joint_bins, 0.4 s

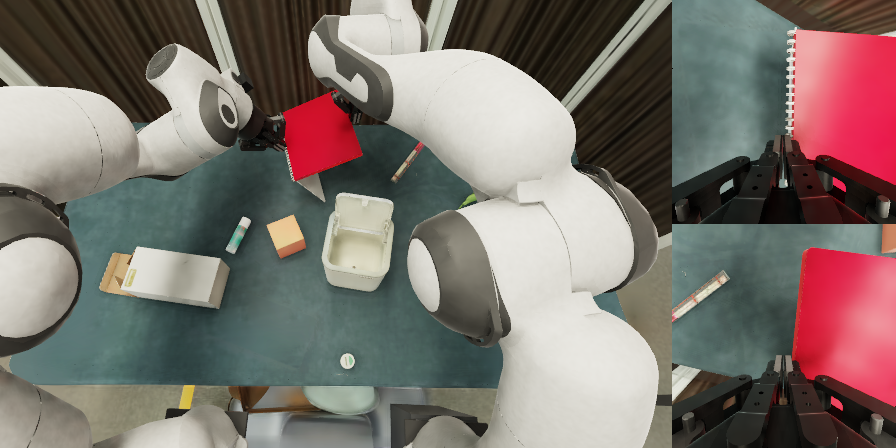R joints 12 37 4 -79 3 116 129, 695 -41 191, -3 10 -99, -35 93 10, 1. L joints 22 24 -29 -117 -24 148 -51, 635 136 152, 18 -41 -90, 32 -84 45, 2. Camera 137 -22 863, 39 2 -92, 4 -100 0

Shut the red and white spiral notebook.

130 127 127 129 127 127 130 0 125 127 131 128 133 127 124 0
